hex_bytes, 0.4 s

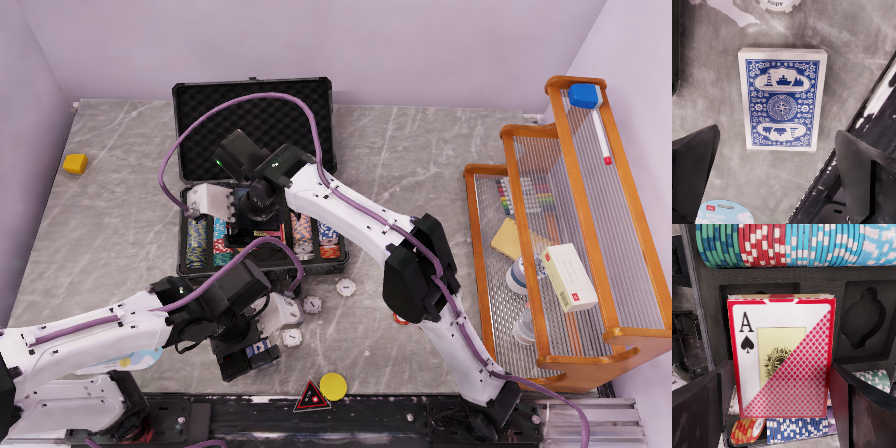R -103 840 494, -37 92 13, -13 -19 97, 65. L -124 895 287, 36 92 14, 34 1 -94, 86. Camera 953, 4 86 52, 100 -5 0

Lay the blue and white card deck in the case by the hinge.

7FE7F580B800800800683800800800800800800000
